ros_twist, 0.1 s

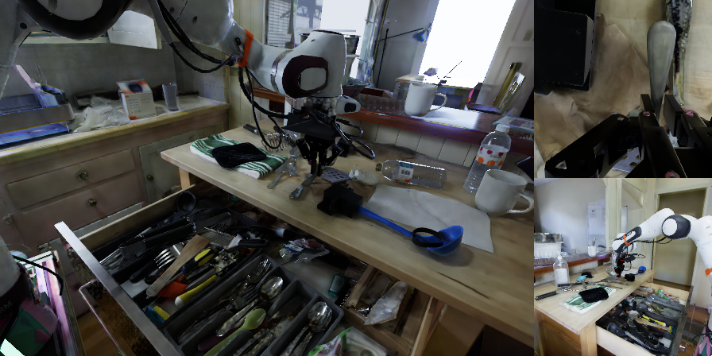R 713 -111 58, 9 1 -100, -23 97 -1, 14. Camera 151 -533 402, 58 66 -48, 76 -65 3

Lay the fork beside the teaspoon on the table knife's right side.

twist: {linear: {x: 0.008, y: -0.047, z: -0.050}, angular: {x: 0.00, y: -0.04, z: -0.02}}
gripper: {position: 0.000}
